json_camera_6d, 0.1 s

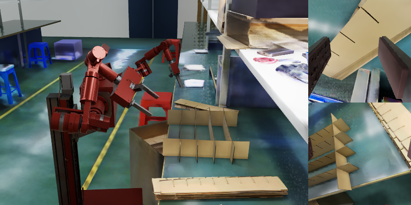R -8 10 1334, 78 56 27, -28 70 -66, 94. L 188 -119 2235, 40 90 14, -5 -13 99, 46. Base. Head 0 35. Camera 821, 0 -94 -34
{"right": {"position": [-0.008, 0.010, 1.334], "rotation": [0.557, -0.440, -0.705, -0.276, 0.702, -0.656], "gripper": 0.094}, "left": {"position": [0.188, -0.119, 2.235], "rotation": [-0.914, 0.407, 0.009, -0.047, -0.127, 0.991], "gripper": 0.046}, "base": [0.000, 0.000, 0.000], "head": [0.000, 0.618]}

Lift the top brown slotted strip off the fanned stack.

{"right": {"position": [-0.008, 0.010, 1.334], "rotation": [0.557, -0.439, -0.705, -0.275, 0.703, -0.656], "gripper": 0.094}, "left": {"position": [0.209, -0.103, 2.239], "rotation": [-0.857, 0.400, -0.326, -0.346, 0.026, 0.938], "gripper": 0.037}, "base": [0.000, 0.000, 0.000], "head": [0.000, 0.618]}
